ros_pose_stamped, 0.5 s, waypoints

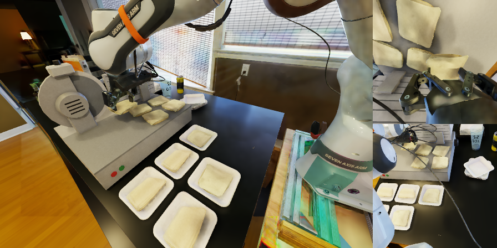R 753 238 182, 23 2 -97, -8 100 0, 83. Camera 198 494 473, 50 -63 -59, -80 -60 -4
pose: {position: {x: 0.7529, y: 0.2376, z: 0.1820}, orientation: {x: -0.040, y: 0.992, z: 0.005, w: 0.117}}
gripper: {position: 0.0831}

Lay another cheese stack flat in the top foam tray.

pose: {position: {x: 0.7562, y: 0.2382, z: 0.1812}, orientation: {x: -0.038, y: 0.992, z: 0.005, w: 0.120}}
gripper: {position: 0.0823}
